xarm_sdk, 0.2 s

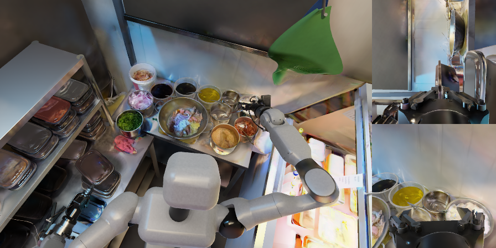R 658 -321 302, 78 22 -58, 27 -96 -1, 88. L 130 450 173, 95 -32 2, 2 0 -100, 7. Camera -158 -19 1276, 54 2 -84, 9 -100 3
right.set_servo_cartesian([658.3, -320.9, 301.6, -178.8, -54.4, 14.4])
right.set_gripper_position(850)
left.set_servo_cartesian([130.0, 449.7, 173.0, -88.8, 0.1, -109.0])
left.set_gripper_position(64)

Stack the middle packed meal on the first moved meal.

left.set_servo_cartesian([112.9, 435.5, 165.8, -88.8, 0.0, -110.9])
left.set_gripper_position(0)
